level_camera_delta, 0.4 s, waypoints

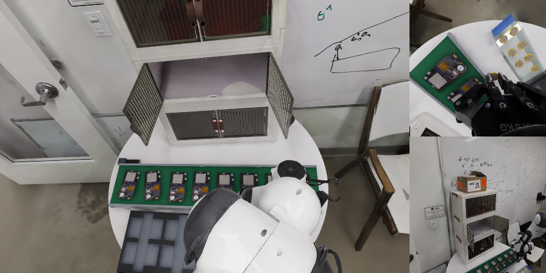R 110 1066 329, 0 100 0, -67 1 -74, 20. Camera 1166, -13 84 53, 99 15 0

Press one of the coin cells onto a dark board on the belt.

R564507554500429500480
